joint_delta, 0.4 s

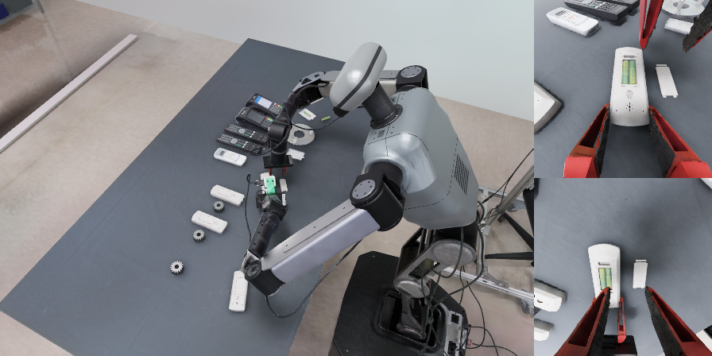R joints 20 164 -71 -23 -92 154, 369 -47 65, 2 -2 -100, -86 -51 -1, 41. L joints 1 144 -63 72 40 -38, 370 26 12, 37 -66 -65, -87 -49 0, 49. Camera 25 835 1167, 26 -59 -76, -91 -40 0

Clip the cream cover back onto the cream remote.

R457470532466509496501 L500500500500500500456
